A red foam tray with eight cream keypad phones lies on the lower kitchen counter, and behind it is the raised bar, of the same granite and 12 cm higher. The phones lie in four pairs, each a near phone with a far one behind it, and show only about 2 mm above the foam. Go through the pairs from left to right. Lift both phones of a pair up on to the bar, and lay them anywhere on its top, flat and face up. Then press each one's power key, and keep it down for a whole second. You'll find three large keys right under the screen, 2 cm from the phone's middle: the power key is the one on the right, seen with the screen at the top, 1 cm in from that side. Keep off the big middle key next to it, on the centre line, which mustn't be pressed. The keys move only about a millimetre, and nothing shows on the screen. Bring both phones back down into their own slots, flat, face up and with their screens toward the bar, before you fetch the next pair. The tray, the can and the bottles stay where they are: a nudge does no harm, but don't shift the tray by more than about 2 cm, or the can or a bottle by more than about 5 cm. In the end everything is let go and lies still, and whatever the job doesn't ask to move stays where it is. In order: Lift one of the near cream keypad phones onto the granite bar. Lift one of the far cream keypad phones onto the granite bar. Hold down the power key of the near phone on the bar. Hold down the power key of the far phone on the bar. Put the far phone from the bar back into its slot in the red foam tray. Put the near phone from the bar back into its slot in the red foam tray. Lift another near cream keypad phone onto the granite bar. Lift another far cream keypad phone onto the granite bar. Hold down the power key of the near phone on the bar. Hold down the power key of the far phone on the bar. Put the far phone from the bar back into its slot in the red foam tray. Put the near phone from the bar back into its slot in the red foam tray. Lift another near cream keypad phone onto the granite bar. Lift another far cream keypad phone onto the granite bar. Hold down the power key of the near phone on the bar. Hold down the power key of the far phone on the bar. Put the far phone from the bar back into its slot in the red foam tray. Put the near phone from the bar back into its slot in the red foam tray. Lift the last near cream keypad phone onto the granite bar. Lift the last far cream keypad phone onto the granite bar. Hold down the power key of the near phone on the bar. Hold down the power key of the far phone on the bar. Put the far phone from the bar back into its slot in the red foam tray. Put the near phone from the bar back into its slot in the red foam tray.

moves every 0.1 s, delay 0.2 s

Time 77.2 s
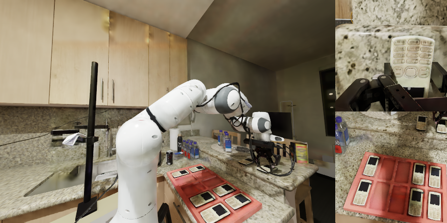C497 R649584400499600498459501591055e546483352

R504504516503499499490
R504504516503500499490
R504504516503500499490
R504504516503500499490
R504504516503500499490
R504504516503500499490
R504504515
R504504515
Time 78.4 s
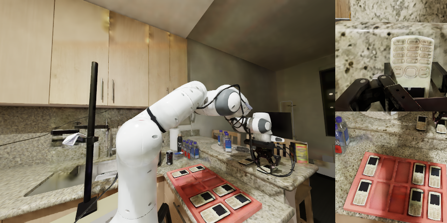C497 R650584401499600499458501591055e546485352

R501480502501499499506
R498469512
R493462522
R484468535500500501460
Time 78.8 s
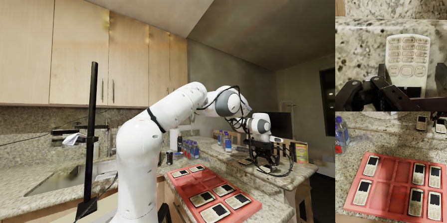C497 R650584403499600501458499591068e546486353

R479476544499501501460
R478489542499502501460
R481499537499503501460
R488507522499503501460
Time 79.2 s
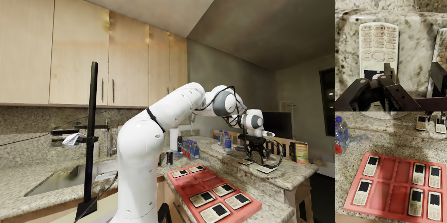C497 R648578414500600502456499590050e545485357

R495511510499503501465
R500510500499503501475
R503506496499503500485
R504500496499503500495
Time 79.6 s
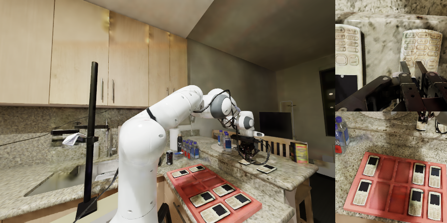C497 R643581423499600501456498590010e543488361

R503497496
R502497496
R501497495
R501497495
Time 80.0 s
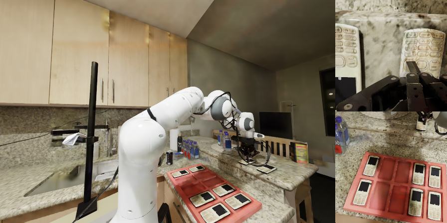C497 R643583423499600502457498590000e544490361

R501497495
R501497495
R500497495
R500498496
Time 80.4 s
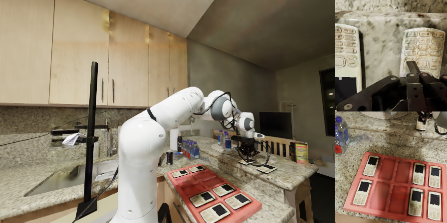C497 R643583423499600502458498591000e544490361

R500498497
R500498498
R500498499
hold
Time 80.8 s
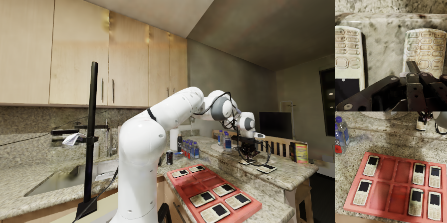C497 R644582422499600501459499591000e544490361

hold
hold
hold
hold
hold
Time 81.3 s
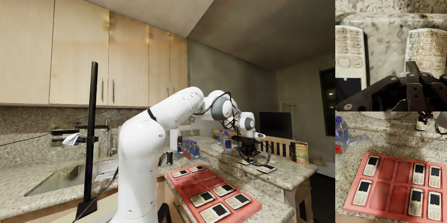C497 R644582422499600500459499591000e544490361

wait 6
R499500499
R499502498
R499503498
R499505498
R499507498
R499508498
R499510498
R499511498
R499517498
R500522499
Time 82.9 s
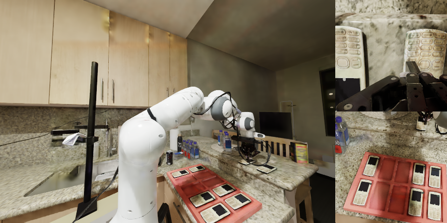C497 R643582422499600500459499591000e544490361

R500529499
R501536499
R501536499
R501535499
